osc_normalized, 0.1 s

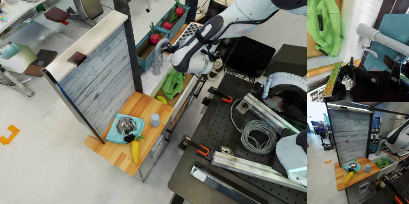R 663 -258 103, 63 -13 -77, 76 32 57, 85. Camera 316 408 848, 29 -43 -86, -83 -55 0

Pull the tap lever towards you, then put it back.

[0.009, -0.002, -0.011, 0.000, 0.000, 0.000, -0.99]
